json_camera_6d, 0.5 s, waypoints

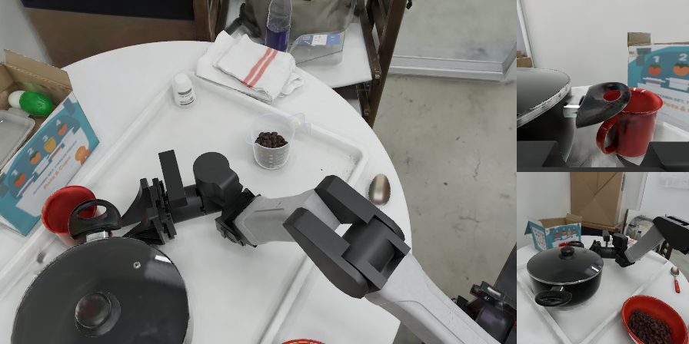R -235 106 808, -96 25 -15, -29 -81 51, 29. Camera 776, 0 -53 -85
{"arm": {"position": [-0.235, 0.106, 0.808], "rotation": [-0.003, -0.534, -0.845, -0.291, -0.808, 0.512], "gripper": 0.029}}

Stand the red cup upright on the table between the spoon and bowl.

{"arm": {"position": [-0.255, 0.113, 0.802], "rotation": [-0.001, -0.542, -0.840, -0.322, -0.796, 0.513], "gripper": 0.029}}
